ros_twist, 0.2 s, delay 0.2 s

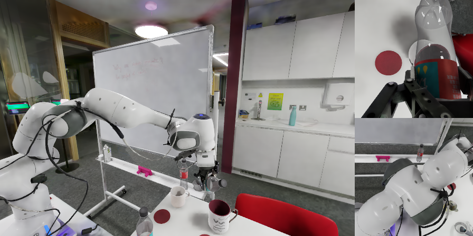R 424 -628 233, 20 -7 -98, 87 -44 21, 59. Camera -166 -787 668, 86 47 -20, 48 -88 0

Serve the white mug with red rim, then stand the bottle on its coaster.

twist: {linear: {x: -0.085, y: -0.026, z: 0.021}, angular: {x: -0.56, y: 0.49, z: 0.02}}
gripper: {position: 0.018}
